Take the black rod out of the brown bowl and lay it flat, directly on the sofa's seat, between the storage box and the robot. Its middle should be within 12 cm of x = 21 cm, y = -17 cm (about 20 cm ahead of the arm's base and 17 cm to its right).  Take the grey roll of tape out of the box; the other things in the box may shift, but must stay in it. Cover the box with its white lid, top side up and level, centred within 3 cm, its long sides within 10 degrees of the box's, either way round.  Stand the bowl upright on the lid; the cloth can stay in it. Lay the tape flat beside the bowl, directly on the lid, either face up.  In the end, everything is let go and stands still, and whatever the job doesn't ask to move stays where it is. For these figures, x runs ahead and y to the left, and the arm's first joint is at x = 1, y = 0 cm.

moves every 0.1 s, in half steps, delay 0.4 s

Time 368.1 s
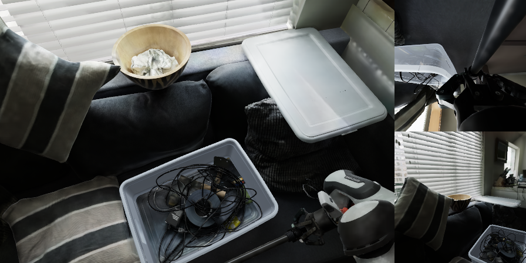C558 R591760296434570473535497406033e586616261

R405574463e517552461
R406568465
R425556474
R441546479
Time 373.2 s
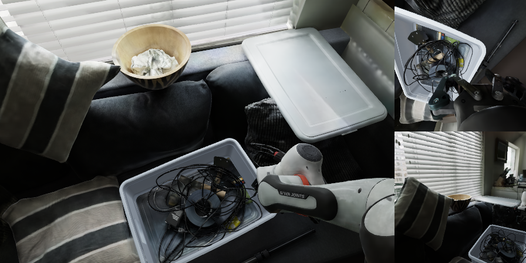C558 R558739327489599490574502433077e572584261

R338512518507474446500
R342524507503480441500
R342536504502484439500
R337550503499486438500
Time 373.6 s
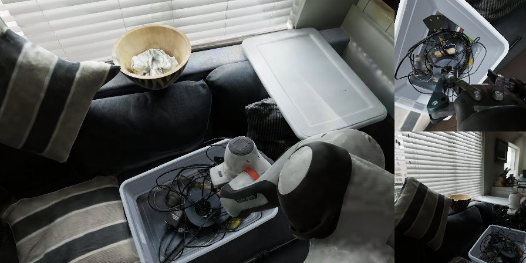C558 R536740332511599494585488449086e553580277

R332564501497486439500
R336578496495490443500
R345590490492494446500
R403610491493498461500e358664519
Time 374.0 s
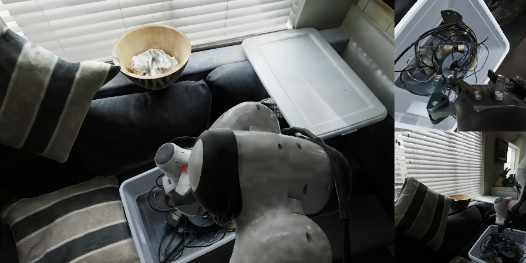C558 R511741334542591498583461460087e525583288

R456628492492502475500e402656514
R507620497494506487500
R536604501493508495500
R531568501496508500500
